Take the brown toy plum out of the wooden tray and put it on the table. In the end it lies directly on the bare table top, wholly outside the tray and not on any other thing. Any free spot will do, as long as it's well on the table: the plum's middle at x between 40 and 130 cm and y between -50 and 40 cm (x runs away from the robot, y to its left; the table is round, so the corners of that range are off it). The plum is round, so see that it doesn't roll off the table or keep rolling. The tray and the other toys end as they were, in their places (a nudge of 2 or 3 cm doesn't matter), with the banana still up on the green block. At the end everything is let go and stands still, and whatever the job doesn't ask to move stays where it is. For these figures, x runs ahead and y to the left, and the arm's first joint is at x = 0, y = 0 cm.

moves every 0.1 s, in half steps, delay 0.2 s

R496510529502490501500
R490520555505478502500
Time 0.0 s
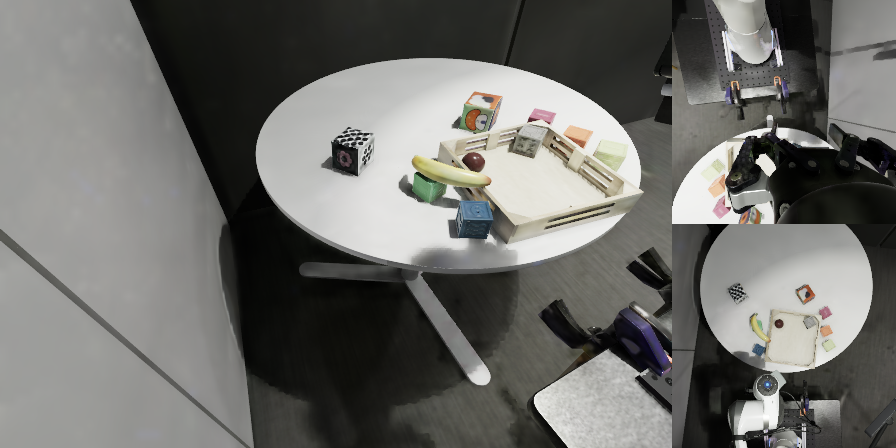C546 R587557330496596473405488470087e649460250

R487530582507470503500
R484534598505464502500
R483534600505466502500
R482534604506464501500
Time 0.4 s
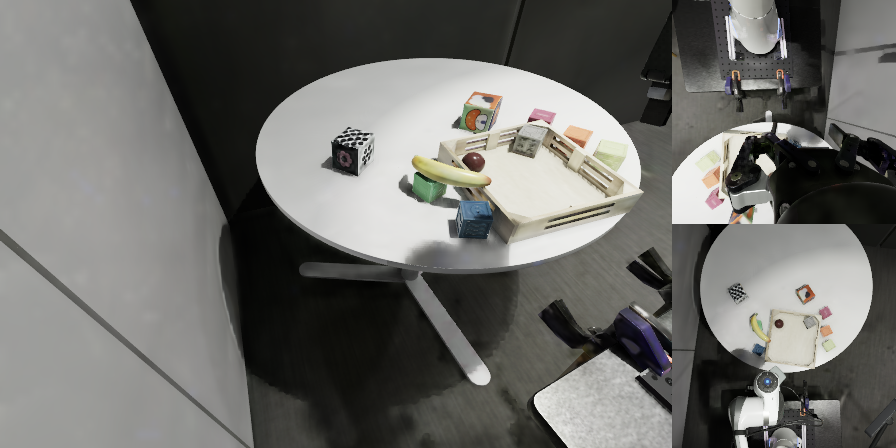C546 R586561337496597476410487459087e646458255

R482534604506462501500
R481532599506464501500
R482532602506464501500
R482534604508462501500
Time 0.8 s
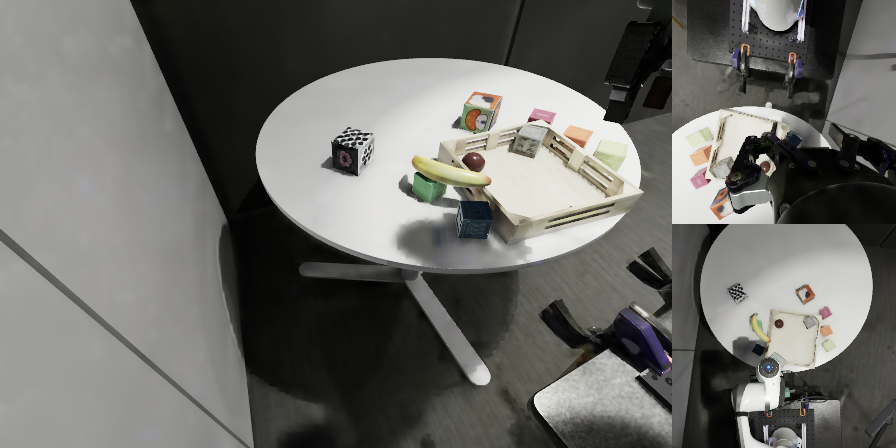C546 R584566349499598479418487444087e640456268

R483532600508464501500
R482534602508464501500
R482536604508462501500
R483534600508464501500
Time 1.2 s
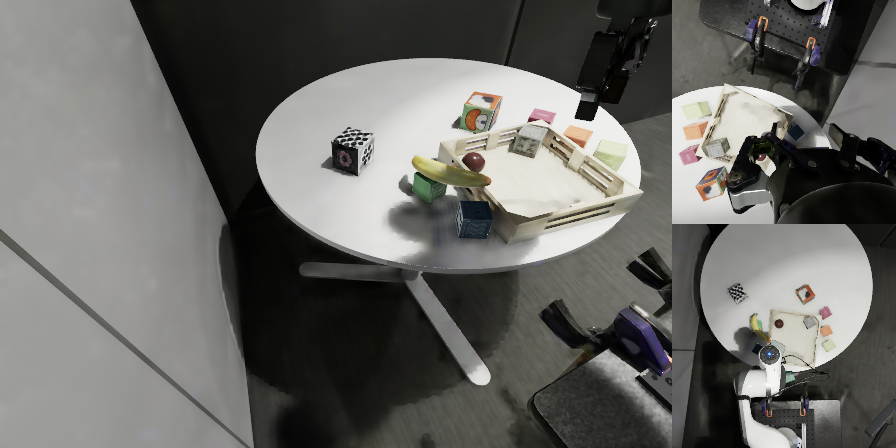C546 R581572362500598482429488431087e634456279

R482536602508464501500
R483538604508462501500
R485536601508464501500
R485540601508464501500
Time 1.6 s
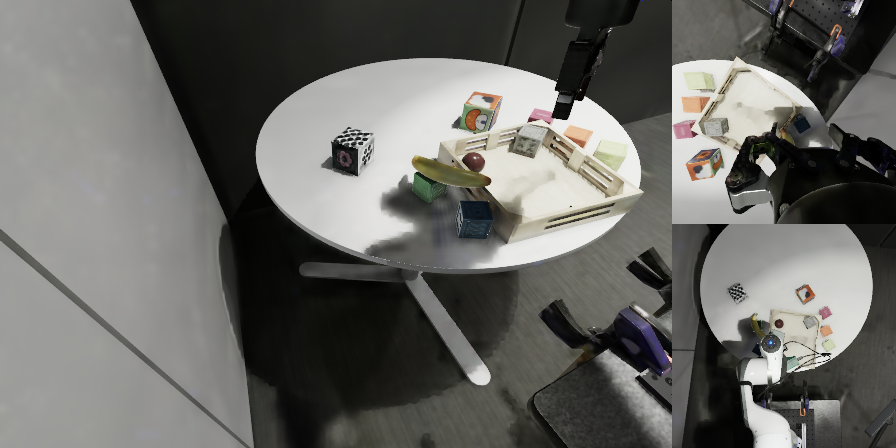C546 R579577374501599486442489419087e628457289

R486542603508462501500
R487540602508464501500
R486542603510464502500
R488544604510464502500
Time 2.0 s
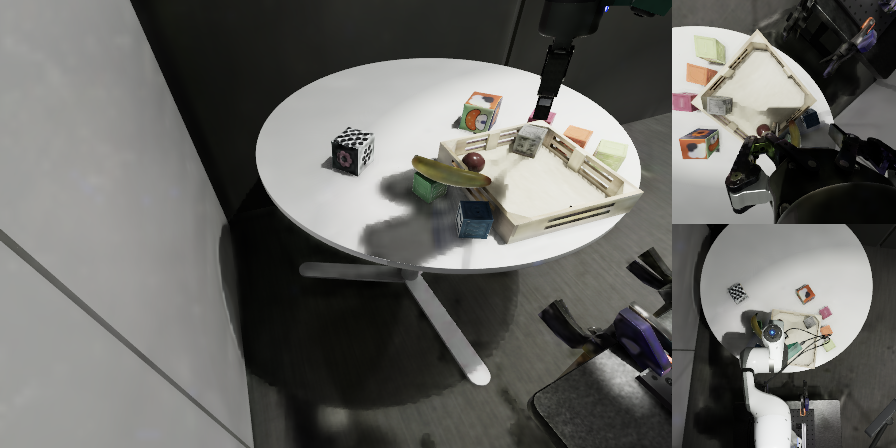C546 R577583386501599489457491410087e623461299

R489544601511464500500
R489546601511464500500
R487550602510462502500
R487548597508464501500
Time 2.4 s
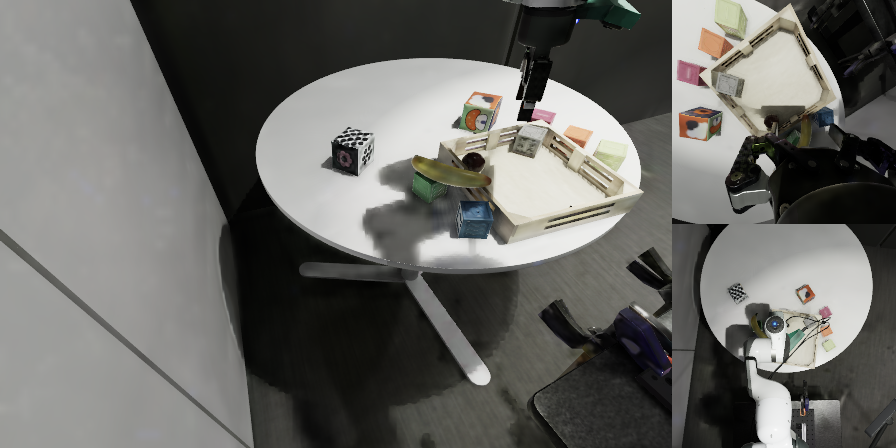C546 R575590398501600493473494404087e618466309

R487552597508466501500
R485554592508468501500
R484552585508470501500
R486542570508476501500
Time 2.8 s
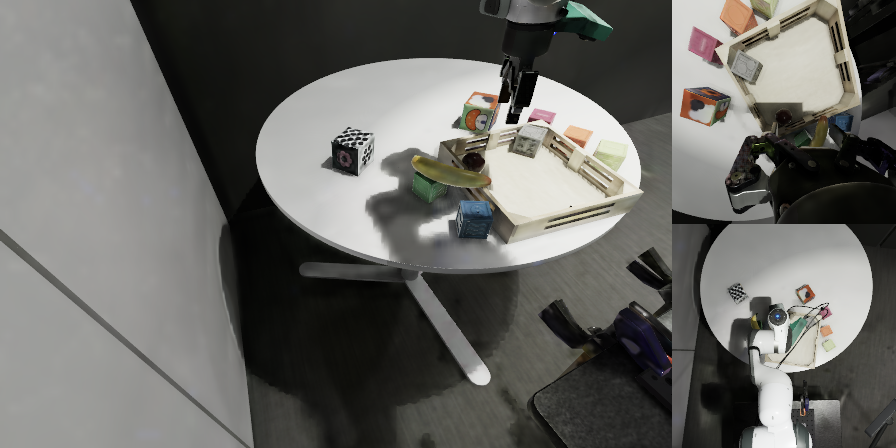C546 R573598410501600497489497401087e614472317

R489538559505484502500
R491532549504490502500
R493528541504494502500
R492524536504494502500
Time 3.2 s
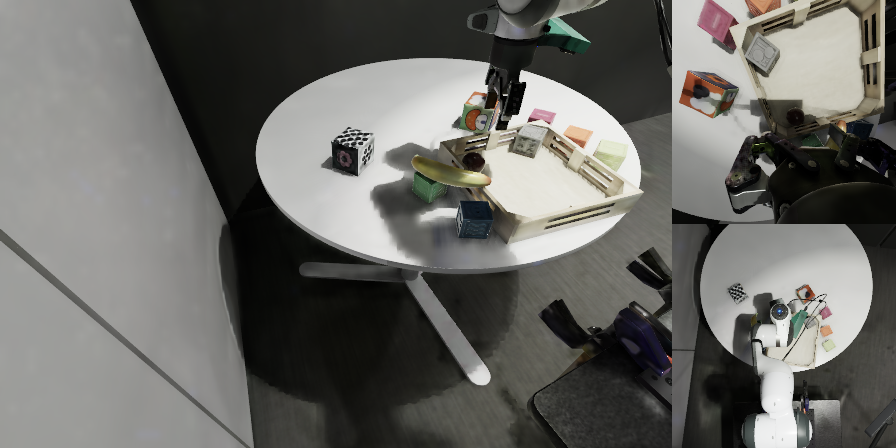C546 R572605416500600498497498400087e612477324

R492520532504496502500
R493516530
R494514528
R494514528
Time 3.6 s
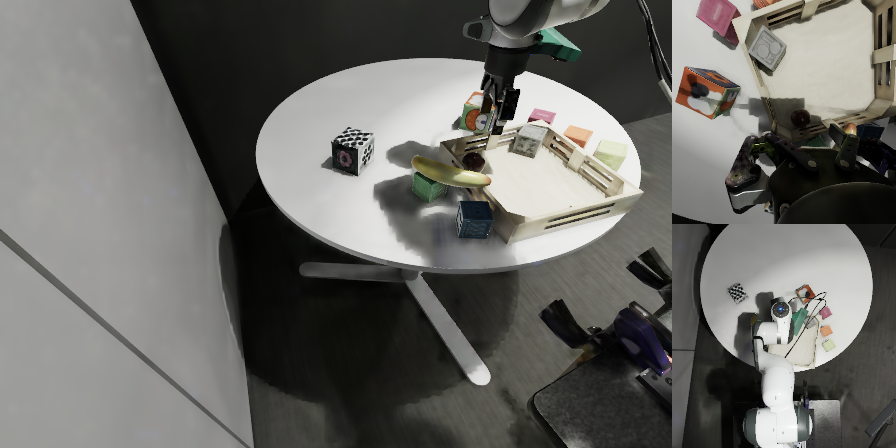C546 R572608419500600499497499400087e611480327

R494516528
R496512524
R496506523
R495500520
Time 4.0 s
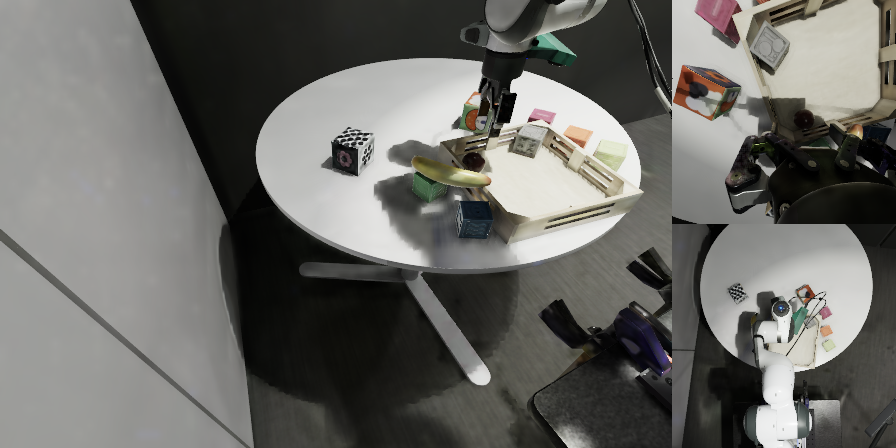C546 R571611420501600499497499400087e611482328

R496498518
R497496516
R497498516
R498498514
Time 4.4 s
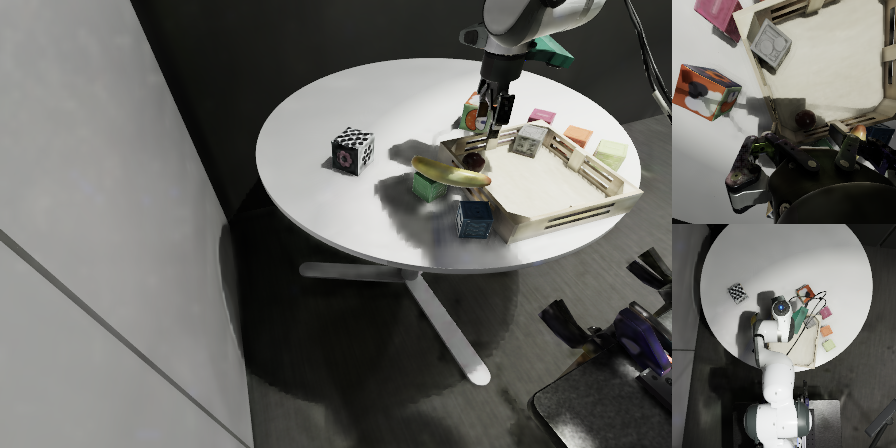C546 R571611421500600499497499400087e610483329

R500500511
R500502504
hold
hold
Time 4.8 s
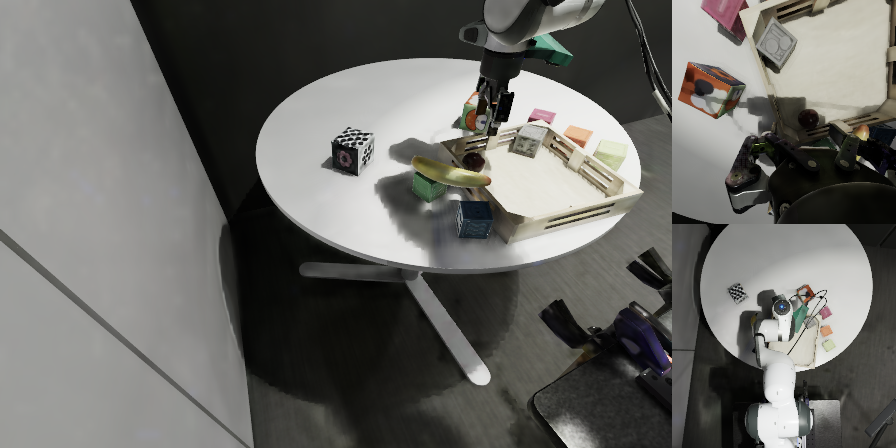C546 R571611423500600500499500400087e611483330

hold
hold
hold
R499506478501500498478
R500512456501500498478
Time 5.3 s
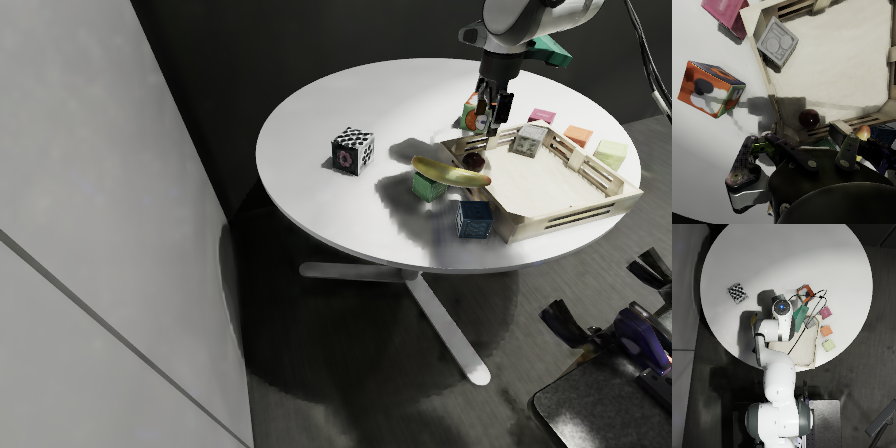C546 R571611423500600500499500400087e611483330

R500540447501500498481
R503562444499502497492
R505550456
R507554470
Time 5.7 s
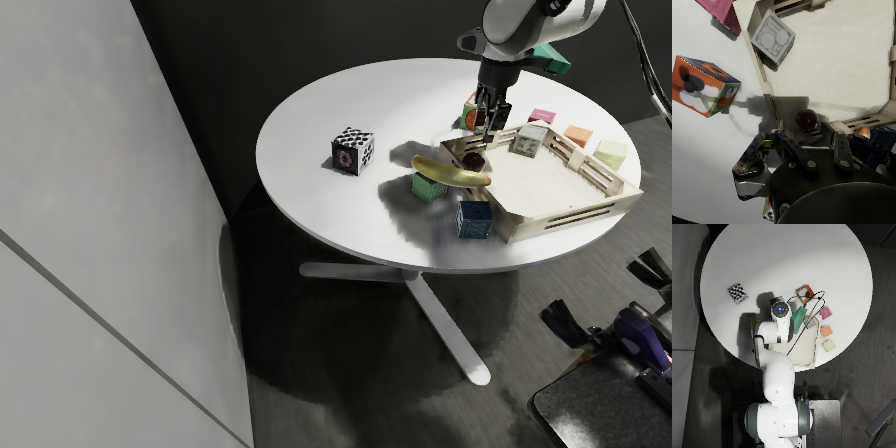C546 R570616419500600500501500400065e610484330

R506554483
R503550488
R498546490
R493540490
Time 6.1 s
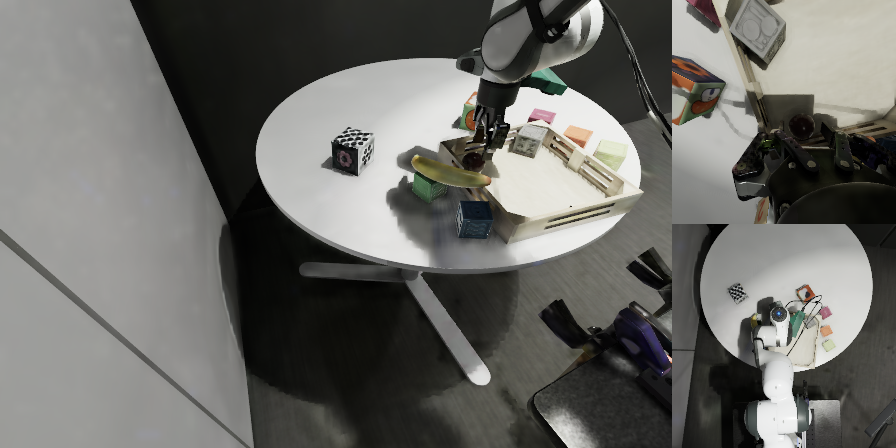C546 R570624416500600499501499400066e609486332

R490532493
R488526497
R491516500
R488512501
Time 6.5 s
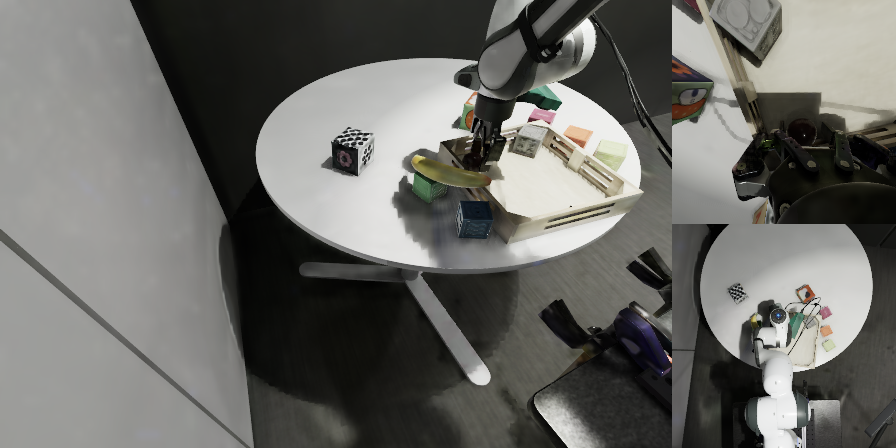C546 R570630415500600499501499400066e608489334

R486510502
R484510501
R482512501
R487510501
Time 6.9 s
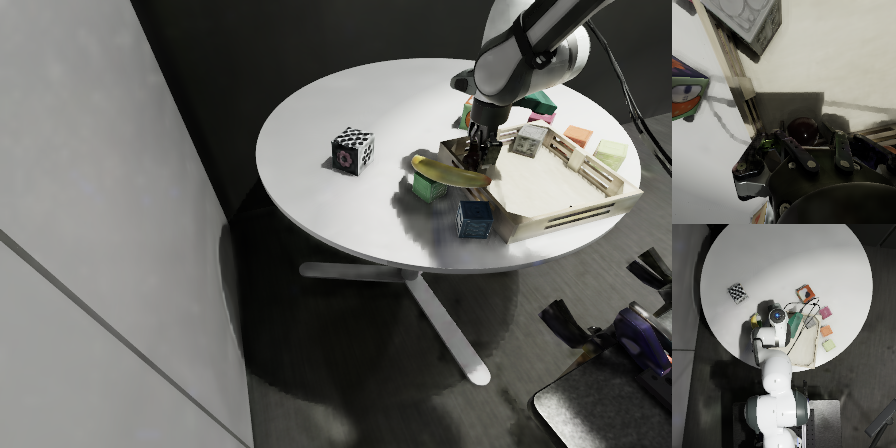C546 R568631415500600499501499400066e607491334

R491508500
R496504500
hold
hold
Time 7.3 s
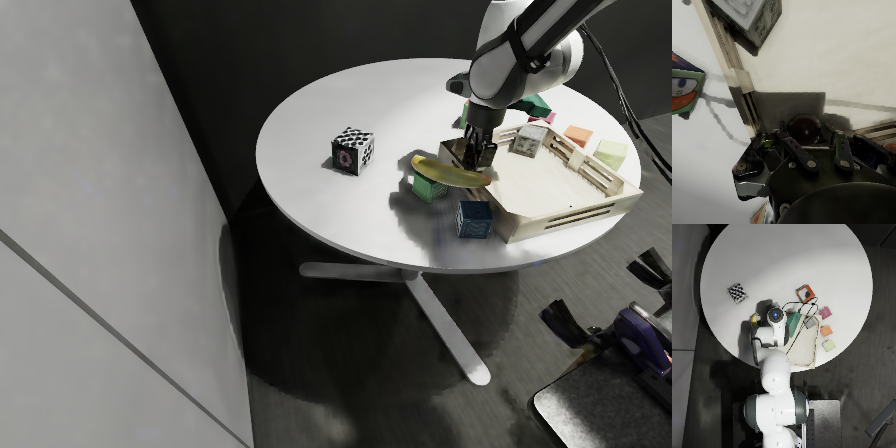C546 R566632415500600499501499400066e606492335

hold
hold
R504500502
R504500502
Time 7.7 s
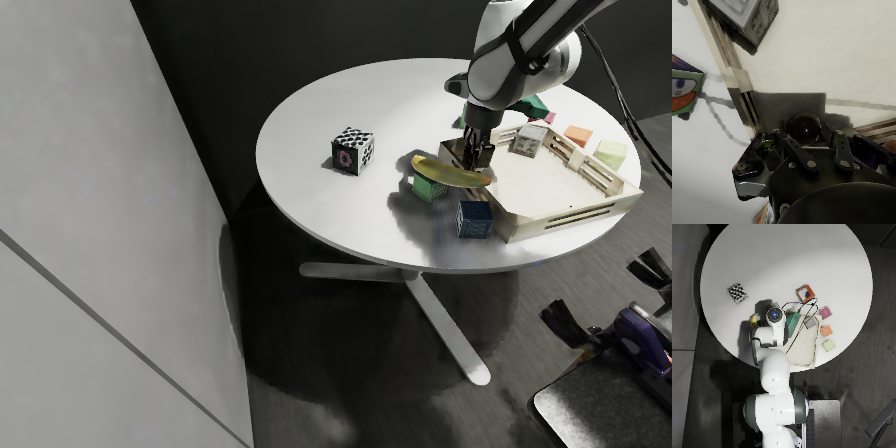C546 R566632415500600500499500400066e606492335

hold
hold
hold
hold
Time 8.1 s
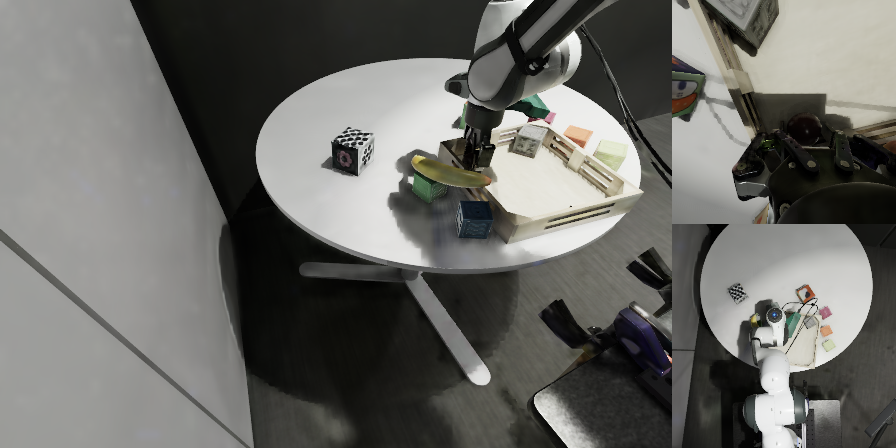C546 R566632415501600500499500400066e605492334

R500500500500498500460
R500500500500498500460
R500500500500498500460
R500500500500500500460
R500500500500500500460
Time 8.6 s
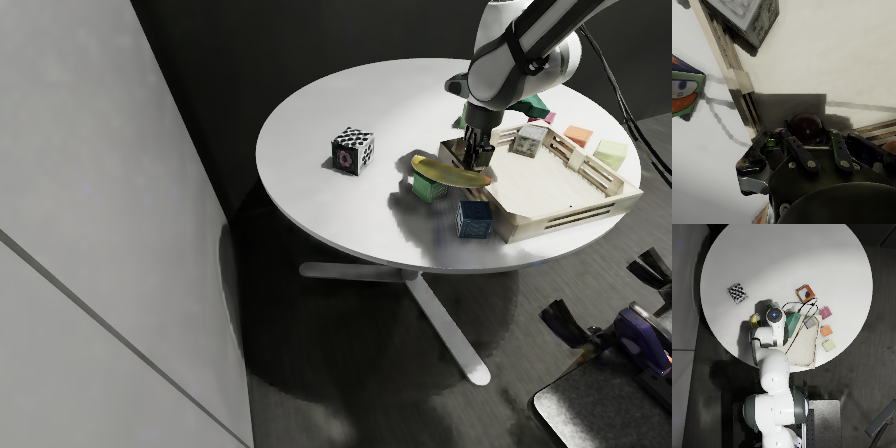C546 R566632415501600500499500400054e605492334

R500500500500500500460
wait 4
R504478500
R509454500
R512414499
R515376496
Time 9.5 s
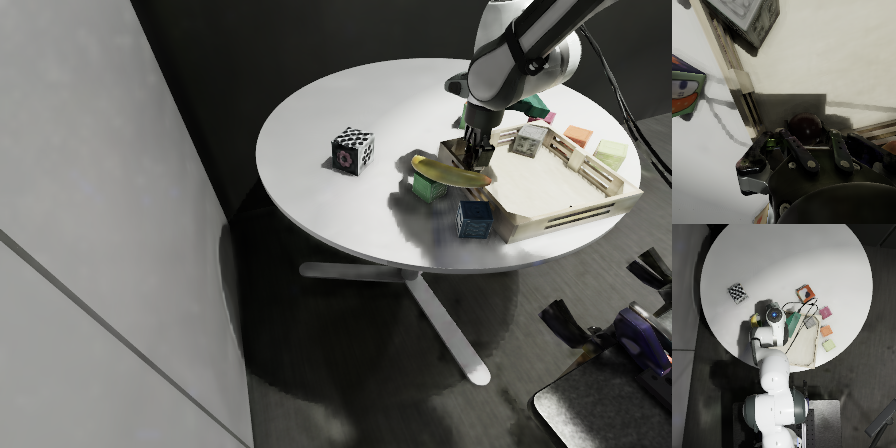C546 R566632415501600500499500400054e606491334

R495358506496508500490
R477354518496518500490
R457390531496528500490
R443430542496534500490
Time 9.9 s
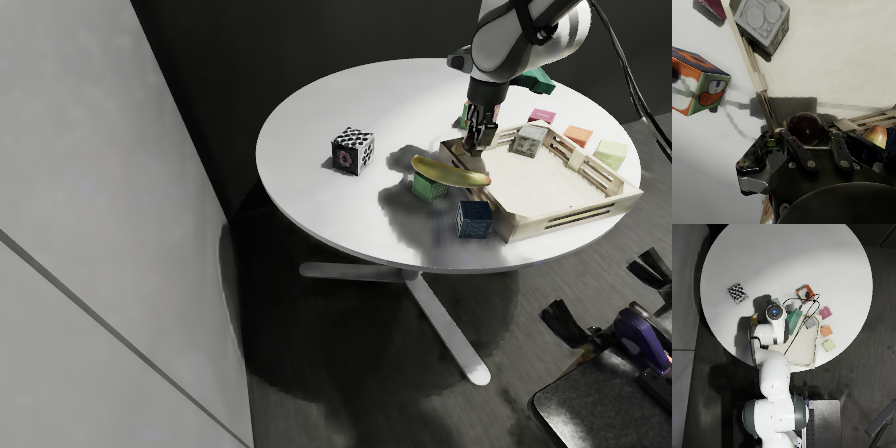C546 R565615420500600502496502400054e607486331

R435466547494536499490
R451492535493526501490
R446508541493526501490
R443516549493530501490
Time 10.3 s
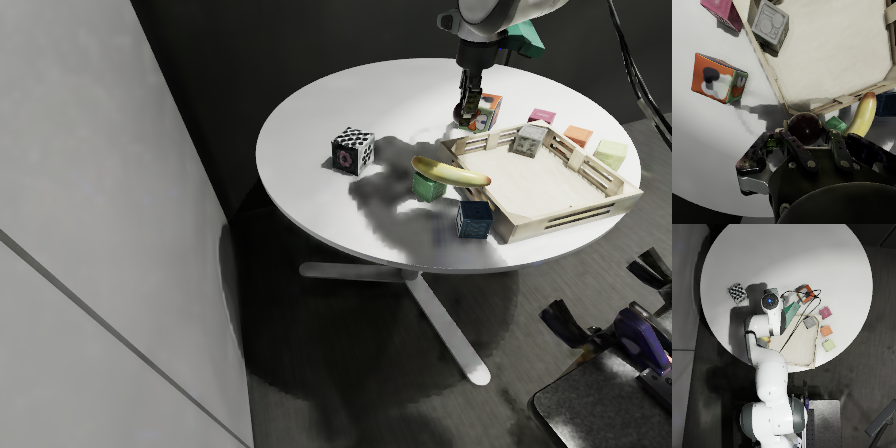C546 R557605427501600503481503402054e605487330

R432514559492534503490
R444510545492526503490
R445528543494526504490
R447544544494530504490
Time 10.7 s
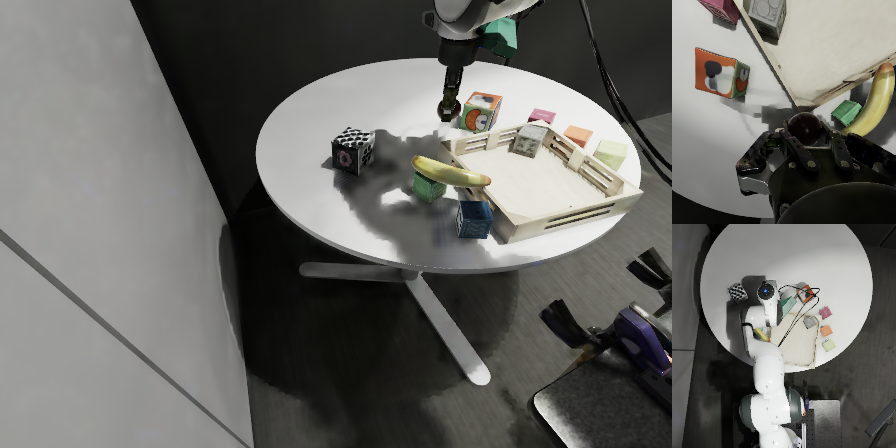C546 R550607434501600503468503405054e601496335

R444556547494534504490
R452574538494528504490
R461584528494520504490
R472582518494514504490
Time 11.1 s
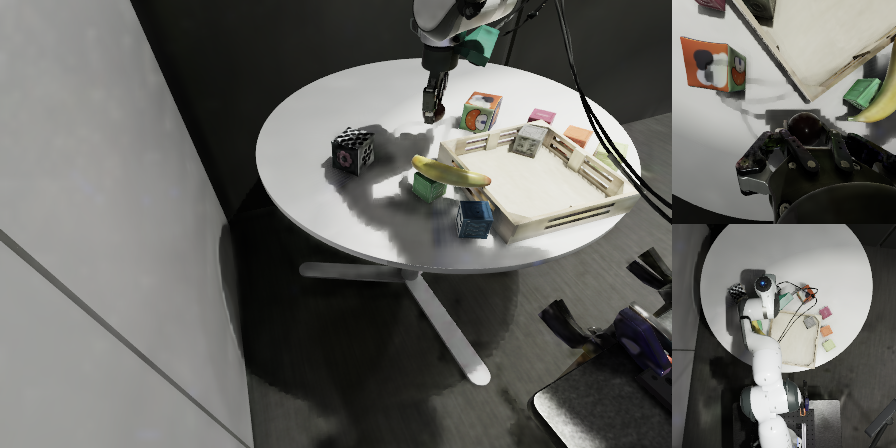C546 R544614440501600503456503410054e597508339

R479566512494510504490
R485550509494508504490
R487536505494506504490
R490526502494506504490
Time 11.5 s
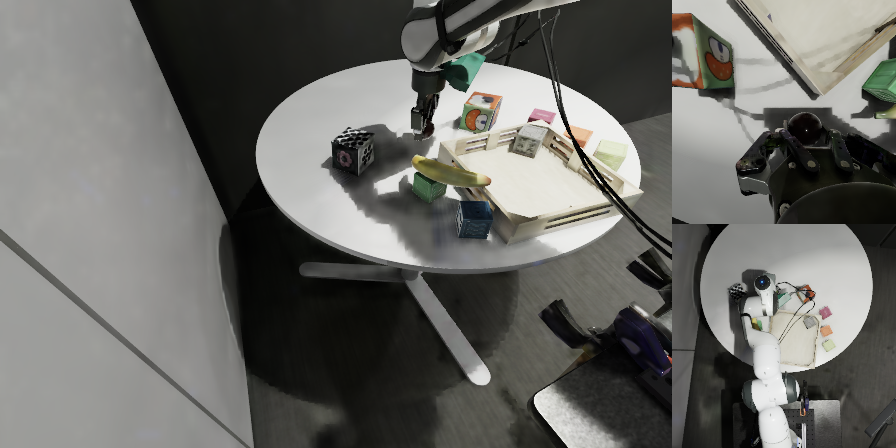C546 R541626442502600503452503412054e595520342

R492522499494504504490
R494518495494504504490
R494514495494504504490
R495514496494504504490
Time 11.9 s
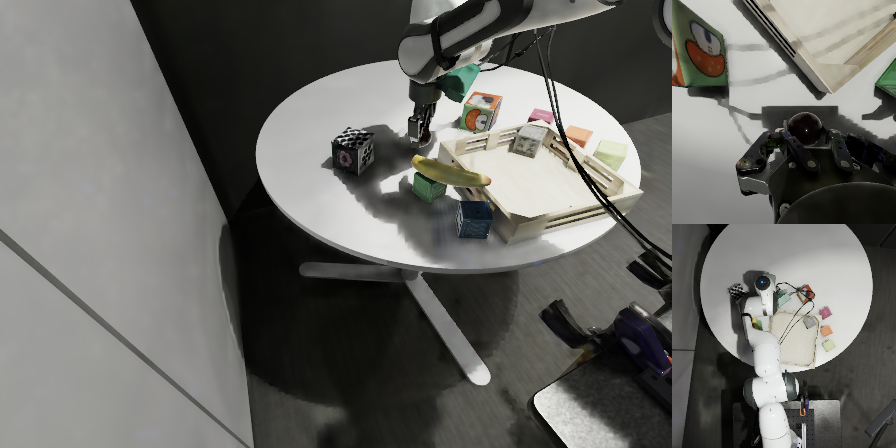C546 R541631443502600503452503413054e595525343

R495508496494504504490
R495508496494504504490
R495508496494504504490
R495506496494504504490
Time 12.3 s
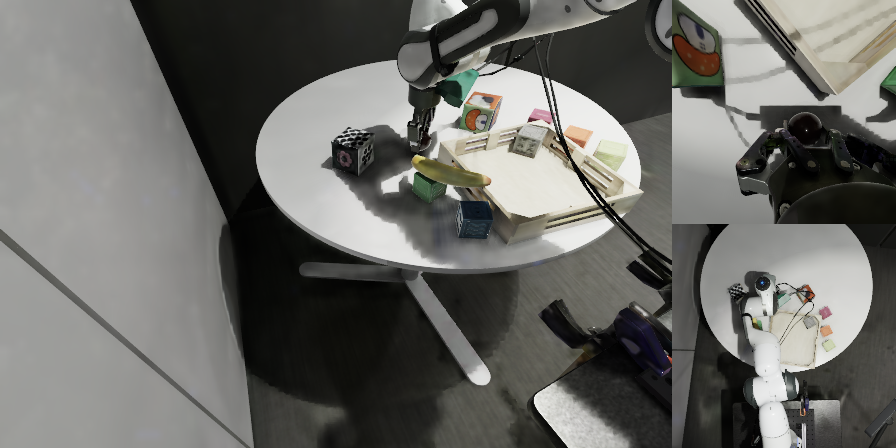C546 R540634443502600503452503413054e595527343

R496504494494506504490
R497504492494506504490
R498504490494504504490
R498504490494504504490
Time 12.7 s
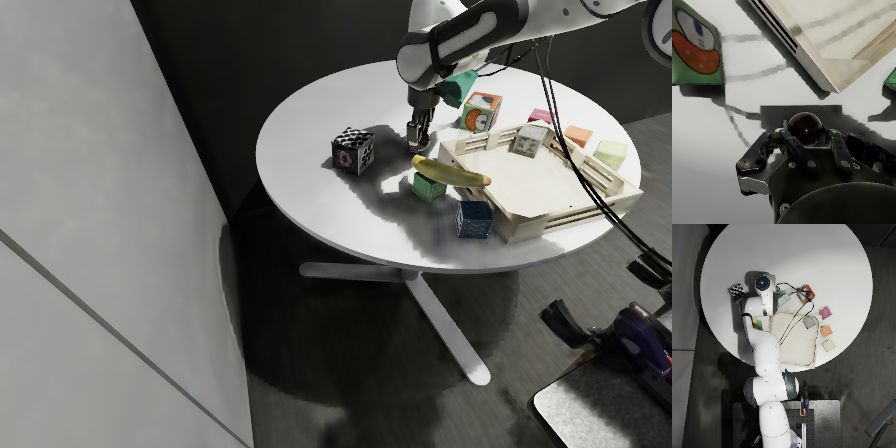C546 R540634444502600503451503413054e595528343

R498504490494504504490
R500504491494504504490
R500504491495502502490
R501504494
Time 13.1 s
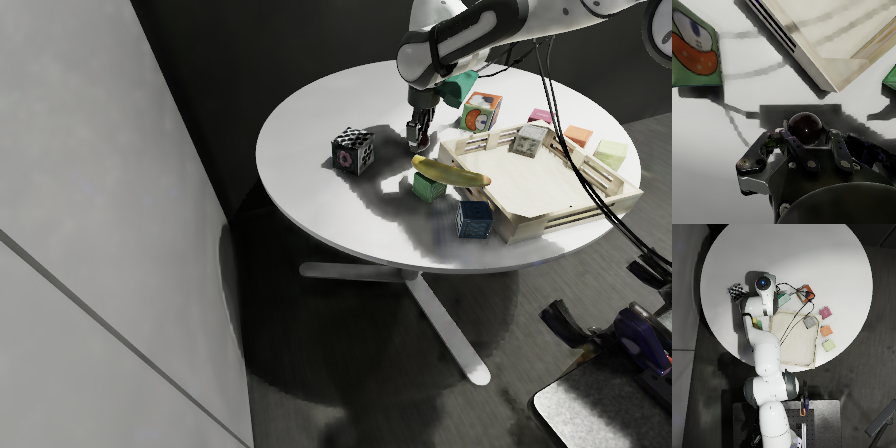C546 R540634443500600502450501414054e595528343

R502504496
R501504498
R501504498
R501504498
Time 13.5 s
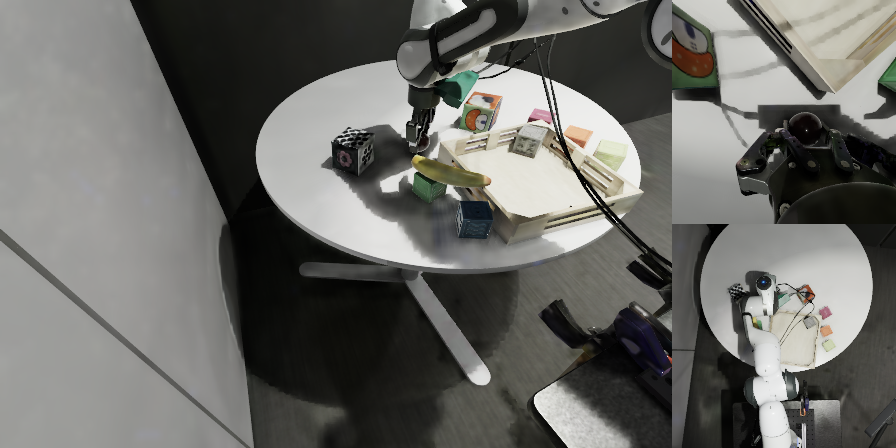C546 R540634443500600501449500414054e595529344

R501504498
R501504498
R501504498498498499534
R501504498498498499534
R501504498500498500534
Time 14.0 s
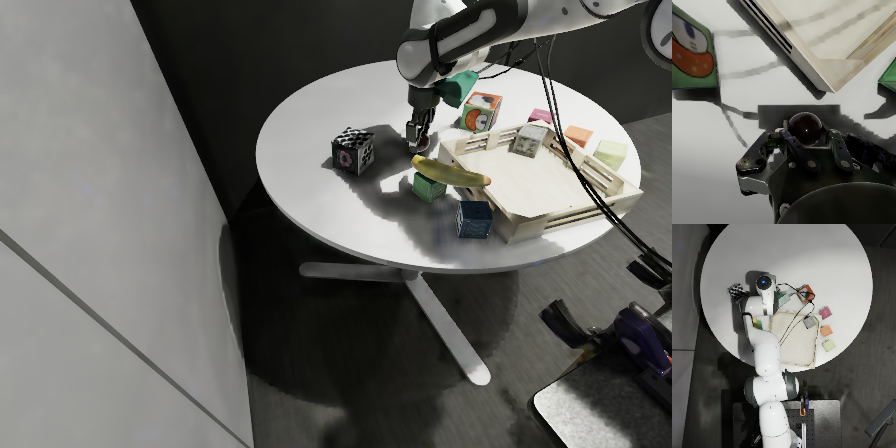C546 R540634443500600500449500414054e595529344

R498496504502498501525
R496466509504498502516
R495442511504498502507
R497408507
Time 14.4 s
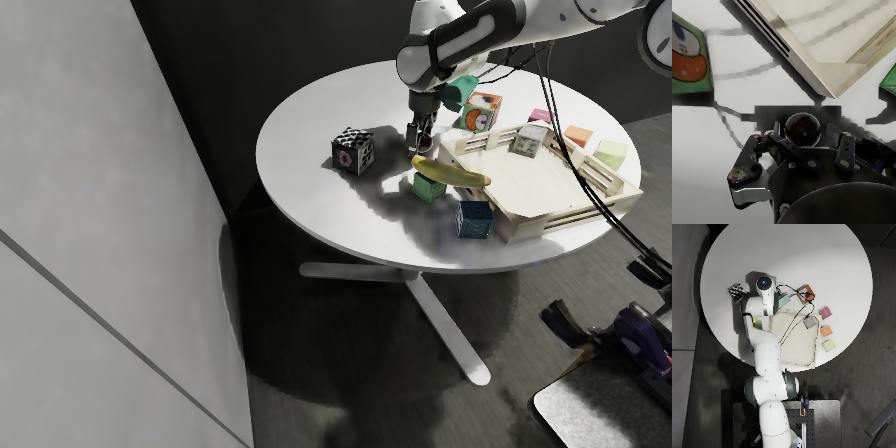C546 R540636442501600499449500414087e595529344

R502382501
R507360494
R511348490
R516388485
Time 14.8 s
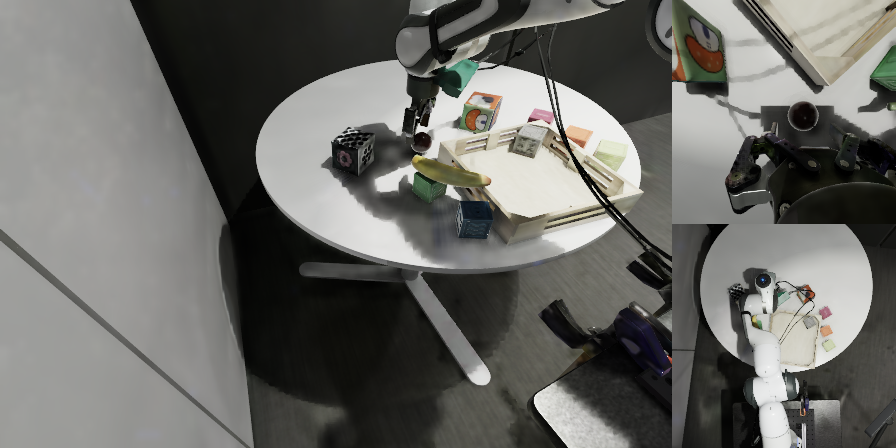C546 R538623445499600501449501414087e595525343

R520432480
R521474479
R520496480
R519500482
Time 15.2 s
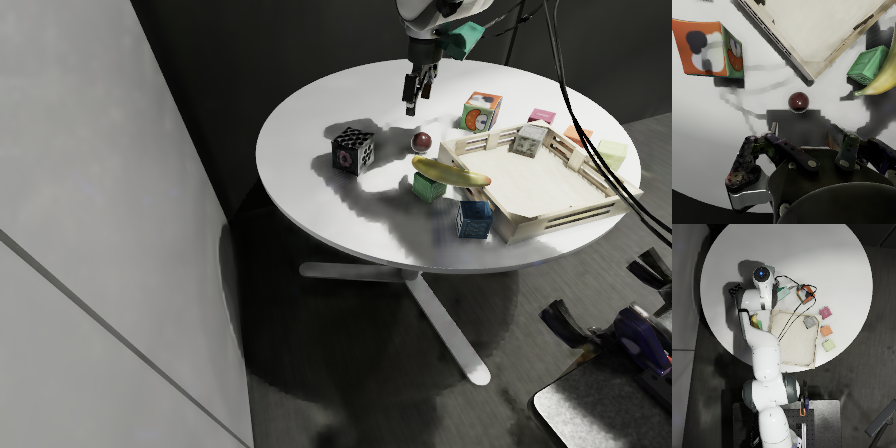C546 R538609445499600501449500414087e596518342

R516494485
R515492487
R514494489
R511502490
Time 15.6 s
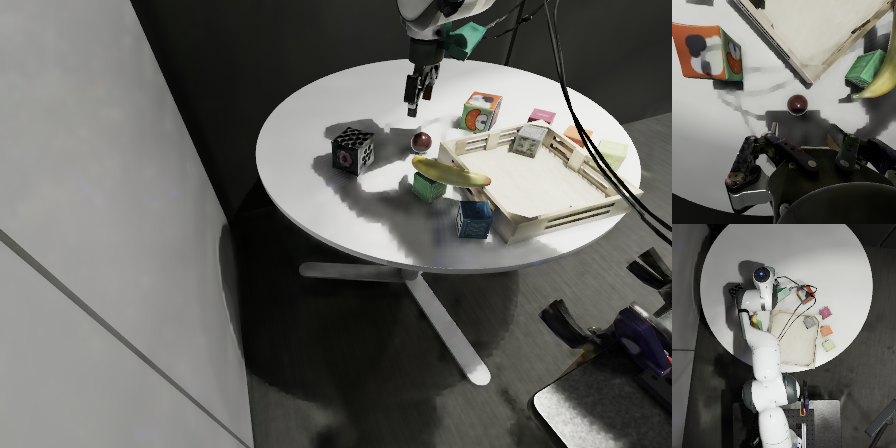C546 R538609444499600500450500413087e596516342

R510510493
R505512498
R501512503
R498506505
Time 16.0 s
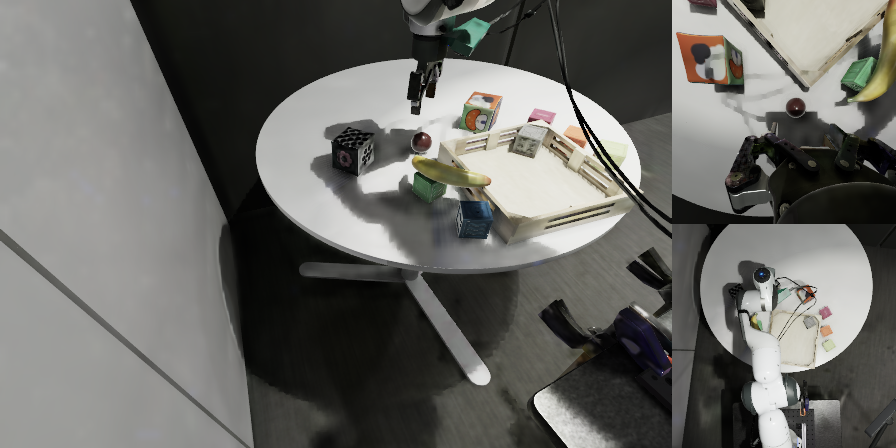C546 R540608442500600499450500413087e596513341

R496502505
R494500504
R494500504
R497500503
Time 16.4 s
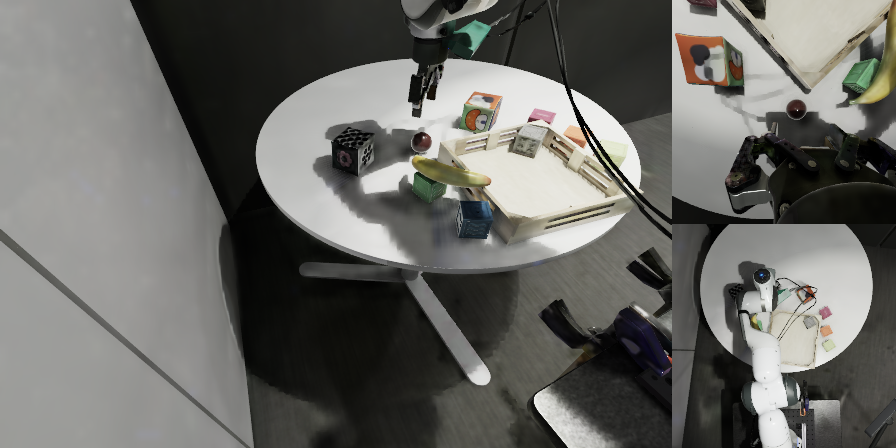C546 R540609442501600500450500413087e596513341

hold
hold
hold
hold
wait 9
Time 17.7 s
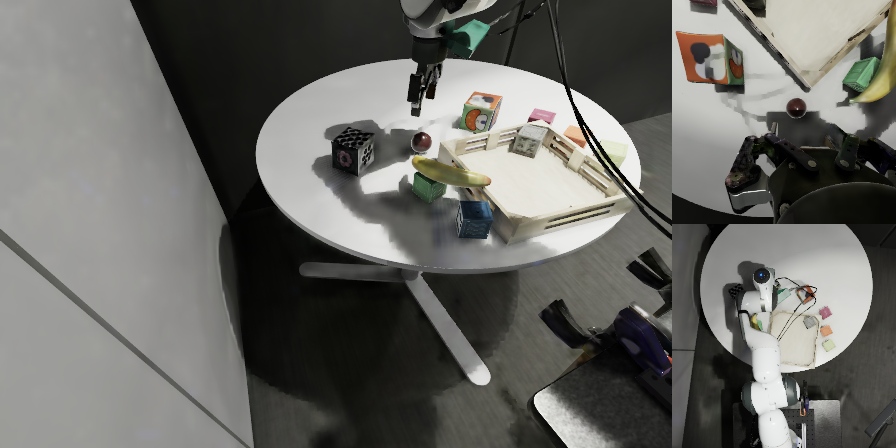C546 R540609443500600500450500413087e596513341

hold
hold
hold
hold
hold
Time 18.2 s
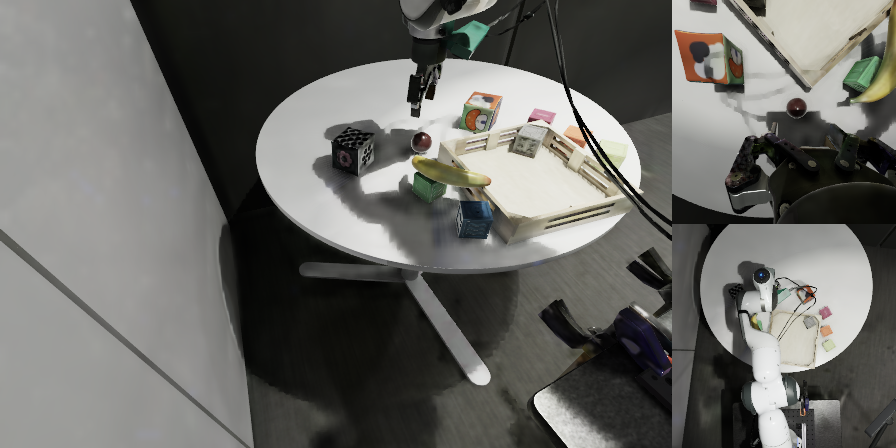C546 R540609443500600500450500413087e596514341

hold
hold
hold
hold
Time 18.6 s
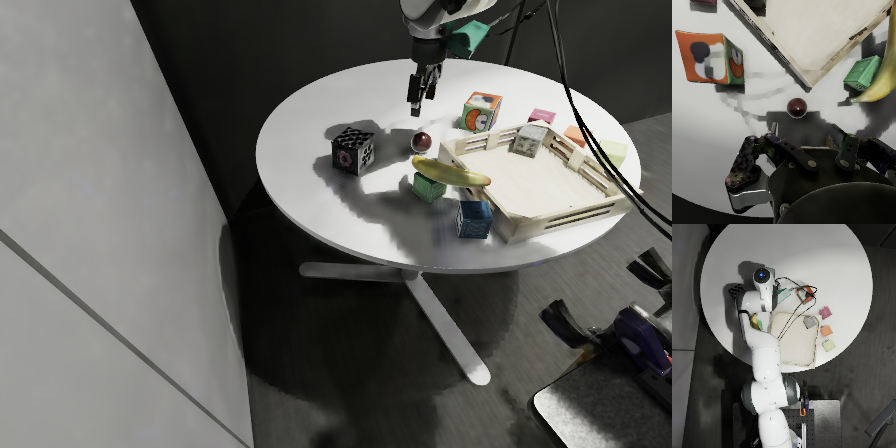C546 R540609443500600500450500413087e596514341

done
